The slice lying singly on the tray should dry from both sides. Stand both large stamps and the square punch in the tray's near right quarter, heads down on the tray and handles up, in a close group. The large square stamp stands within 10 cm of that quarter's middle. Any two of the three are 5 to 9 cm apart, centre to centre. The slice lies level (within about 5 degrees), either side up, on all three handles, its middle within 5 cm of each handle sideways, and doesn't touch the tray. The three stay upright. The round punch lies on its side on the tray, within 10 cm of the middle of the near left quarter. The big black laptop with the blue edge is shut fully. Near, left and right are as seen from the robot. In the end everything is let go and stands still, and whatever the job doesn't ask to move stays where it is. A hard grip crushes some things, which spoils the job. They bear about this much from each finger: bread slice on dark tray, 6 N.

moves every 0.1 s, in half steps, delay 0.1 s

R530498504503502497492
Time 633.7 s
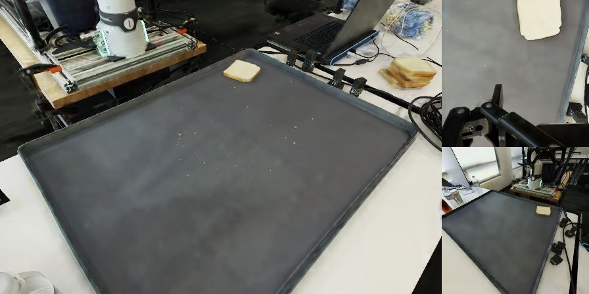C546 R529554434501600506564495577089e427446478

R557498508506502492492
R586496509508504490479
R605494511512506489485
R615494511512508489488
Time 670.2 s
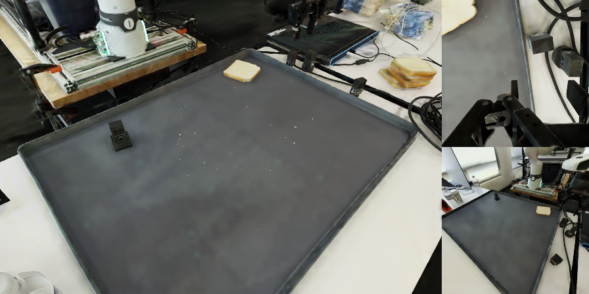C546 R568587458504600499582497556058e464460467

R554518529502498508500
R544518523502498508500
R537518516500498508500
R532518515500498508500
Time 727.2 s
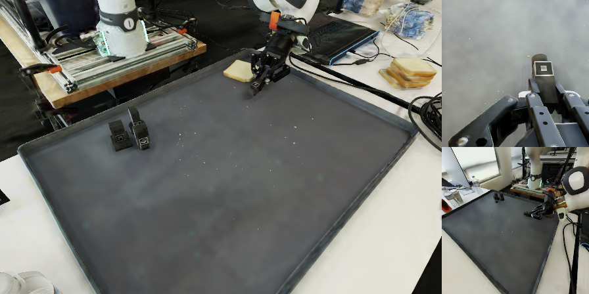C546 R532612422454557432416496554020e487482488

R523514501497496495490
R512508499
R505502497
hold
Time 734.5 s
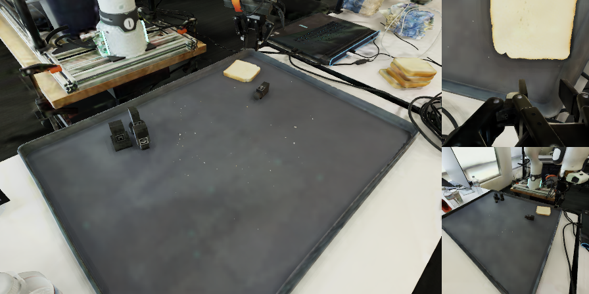C546 R529606472499600500412499548042e454454476

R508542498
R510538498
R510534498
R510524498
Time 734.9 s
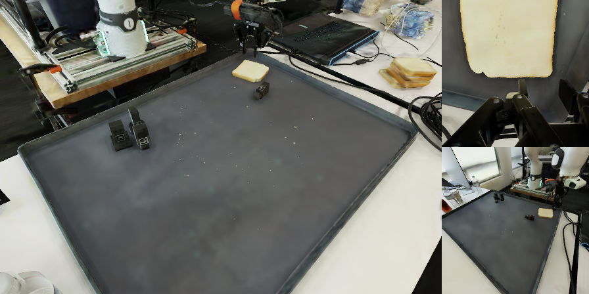C546 R529612472498600500413498549042e459456476

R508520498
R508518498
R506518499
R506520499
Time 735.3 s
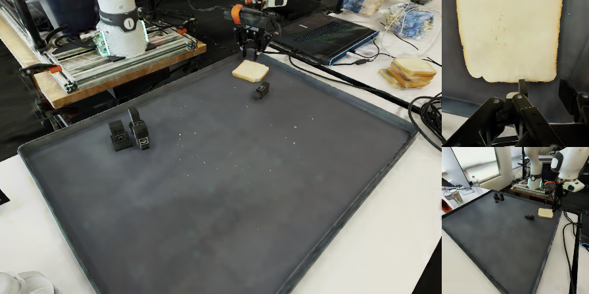C546 R529615471498600500413498549042e462458476

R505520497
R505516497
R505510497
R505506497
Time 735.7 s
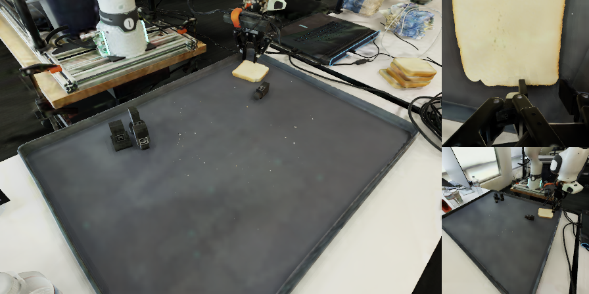C546 R529617471498600500413498549042e464459475

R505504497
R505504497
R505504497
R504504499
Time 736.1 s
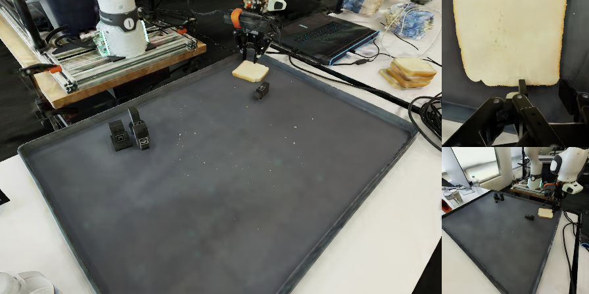C546 R529617471499600500413499549042e464459475

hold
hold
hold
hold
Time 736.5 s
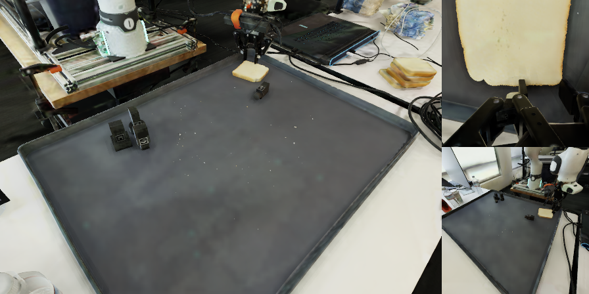C546 R530617471500600500413500549042e464459475

R497498495
R493496489
R490494484
R485494481
R480494474500498500500
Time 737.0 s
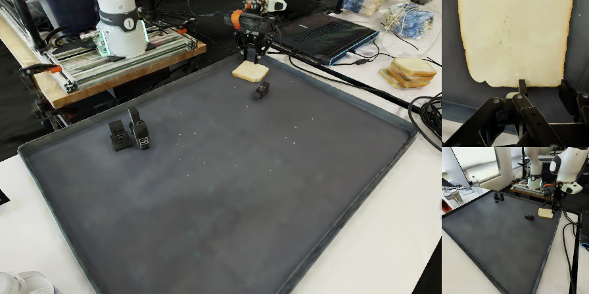C546 R530617470500600500413500549042e464459475

R474492469500496500500
R467492462500494502500
R459490456498494502500
R456492452498494502500
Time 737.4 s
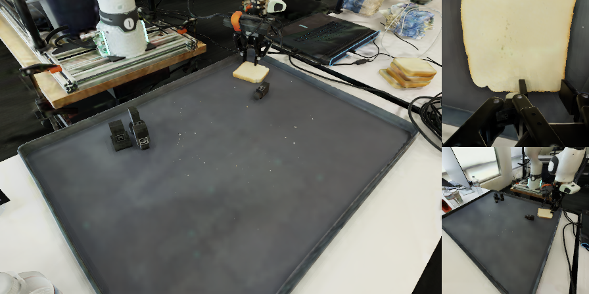C546 R529617467500600501411500546042e464459473

R454492453498494502500
R454492451498492502500
R454492449498492502500
R451492448500492500500
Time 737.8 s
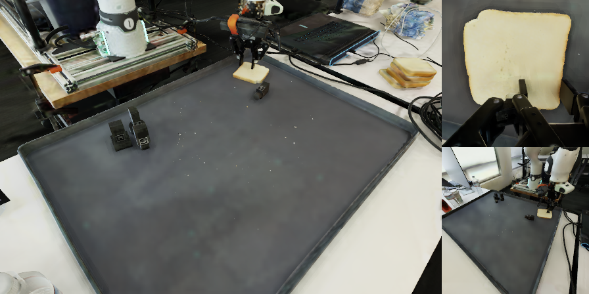C546 R525617461500600501410500543042e462458470

R451492446500492500500
R453494447498494502500
R454494453498494502500
R460496460
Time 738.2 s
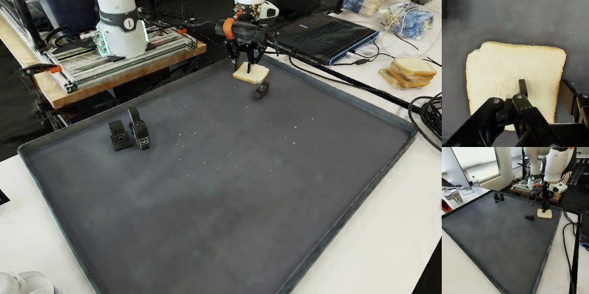C546 R522617454500600501408500540042e461458468

R463496461498494502500
R461496464
R461496462
R461496464498496502500
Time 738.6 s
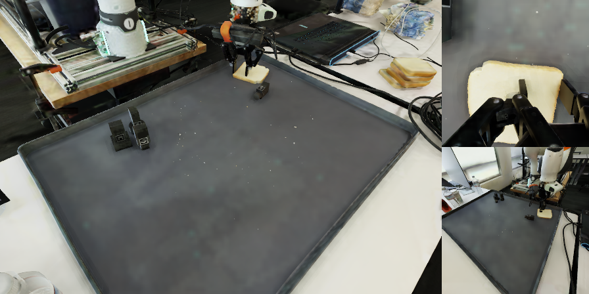C546 R519617449500600501407500537042e460457466

R464496467
R467496471
R468496475500496502500
R468496477
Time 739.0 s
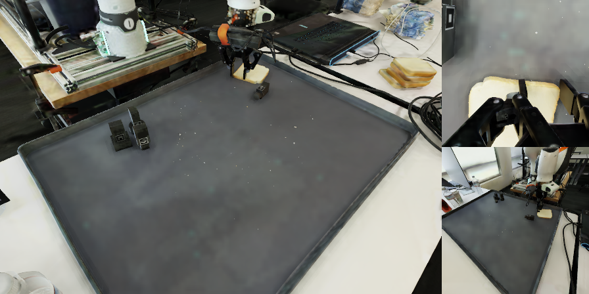C546 R518617445501600500407500536042e459457464

R466496479
R469496482
R471496490
R477496497
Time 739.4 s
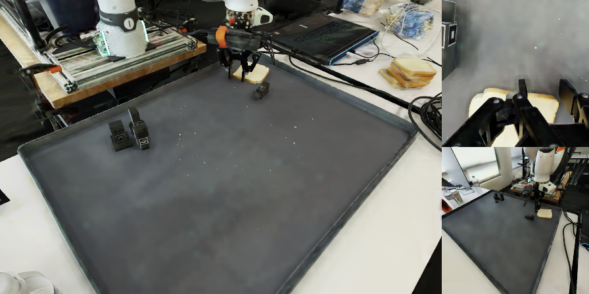C546 R515618442500600501406500535042e459457463

R484494502
R491492504
R491492504
R491492504
R493492504
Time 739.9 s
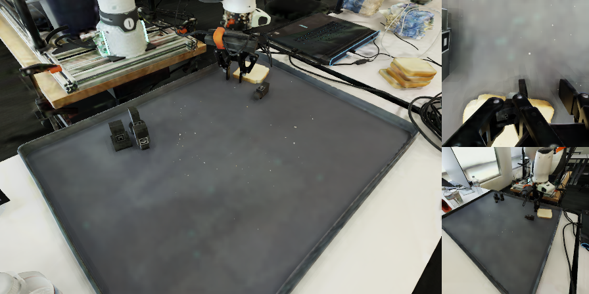C546 R514618442500600501406499535042e458457462

R495492503
R496490501
R498490500
R498492500
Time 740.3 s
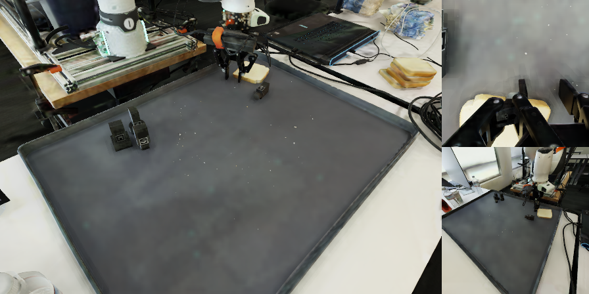C546 R514618442500600501406499535042e458457462

hold
hold
hold
hold
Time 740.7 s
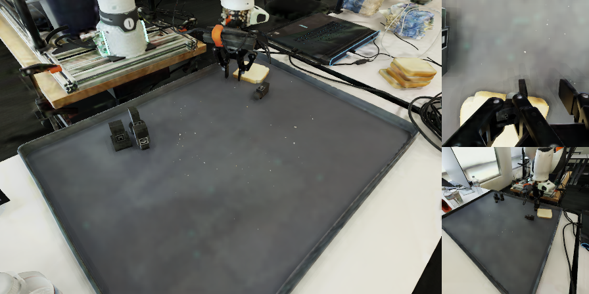C546 R513617442500600501406500535042e457456463

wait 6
R502478500
R502452502
R519436522
R536426541500504500500
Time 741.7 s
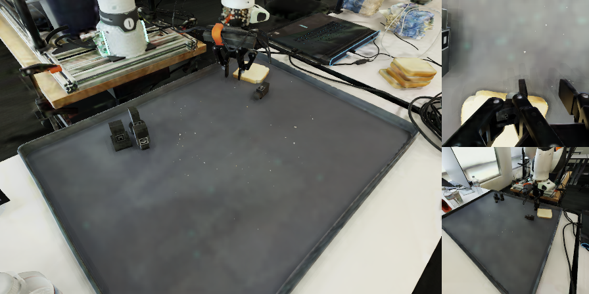C546 R514614442500600501406500535042e454455464

R553442562500506500500
R563464572500508500500
R567482577500508502500
R555496559500506502500
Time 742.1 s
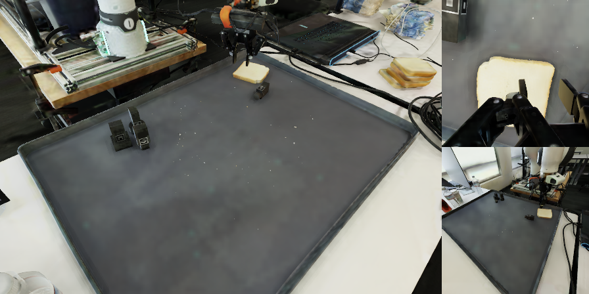C546 R522606452501600500407501538042e450452468

R556502557501506504500
R557508553501508504500
R559510552501508504500
R556512549503506503500
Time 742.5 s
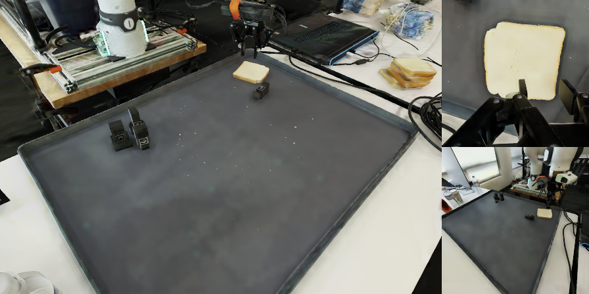C546 R528605460501600499409501541042e452453471

R546512541
R541512534
R535510529501504504500
R530510526
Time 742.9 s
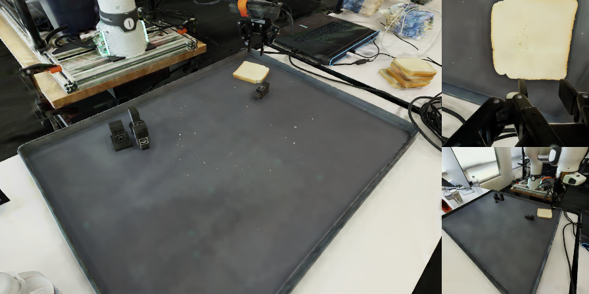C546 R533605465501600500410501543042e455454472

R528510524
R526510523
R523508521
R523508521503502503500
